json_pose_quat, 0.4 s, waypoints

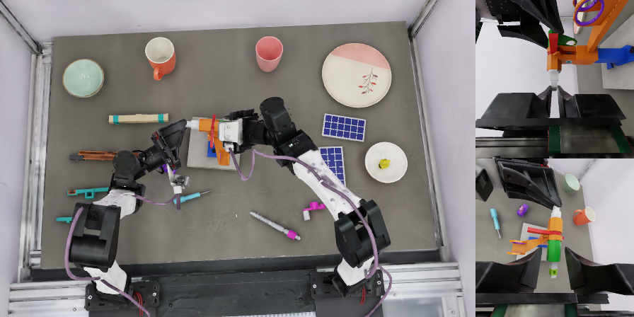R 406 -1 185, 27 86 -44, 90 -6 44, 50. L 419 112 176, 46 -89 1, 0 -1 -100, 12. Camera -14 -11 1441, 26 -1 -97, -5 -100 0
{"right": {"position": [0.406, -0.001, 0.185], "rotation": [0.195, -0.537, -0.657, -0.492], "gripper": 0.050}, "left": {"position": [0.419, 0.112, 0.176], "rotation": [0.168, -0.168, 0.684, -0.690], "gripper": 0.012}}

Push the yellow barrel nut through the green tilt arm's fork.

{"right": {"position": [0.401, -0.023, 0.183], "rotation": [0.180, -0.549, -0.657, -0.484]}, "left": {"gripper": 0.000}}
